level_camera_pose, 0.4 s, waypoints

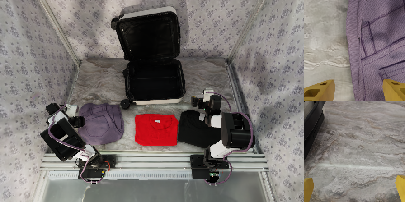R 298 893 543, -9 46 88, 100 2 9, 93. L -467 929 393, -1 93 36, 100 -1 6, 51. Camera 963, -1 86 50, 100 2 0
R575723386491546588600502509093 L383732348499593536600499506051

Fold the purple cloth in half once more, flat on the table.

L384738348498593536600500506011
